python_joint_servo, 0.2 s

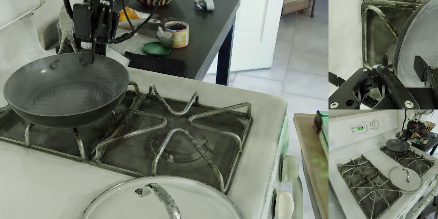R joints 2 19 -30 -116 40 119 -38, 543 -159 80, 7 41 -91, 21 88 42, 44. Camera 339 510 434, 9 -82 -57, -99 -11 0
arm.servo_j([0.040, 0.325, -0.515, -2.019, 0.696, 2.073, -0.656])
arm.gripper.move(0.044)

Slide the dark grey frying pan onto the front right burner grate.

arm.servo_j([0.052, 0.333, -0.508, -2.046, 0.707, 2.133, -0.662])
arm.gripper.move(0.040)
